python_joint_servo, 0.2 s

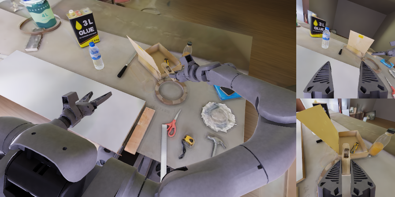R joints 38 -45 -131 -90 94 -16 14, 671 -56 116, 43 57 -70, 79 -61 0, 35. L joints 142 -18 -9 -168 -18 31 -11, 354 253 143, 93 -1 -36, 12 -93 34, 119. Camera 1 -173 836, 51 21 -83, 40 -92 1
right.servo_j([0.667, -0.777, -2.294, -1.570, 1.637, -0.275, 0.243])
right.gripper.move(0.035)
left.servo_j([2.471, -0.311, -0.155, -2.929, -0.315, 0.548, -0.200])
left.gripper.move(0.119)

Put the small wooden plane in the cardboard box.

right.servo_j([0.601, -0.678, -2.227, -1.460, 1.672, -0.312, 0.226])
right.gripper.move(0.024)
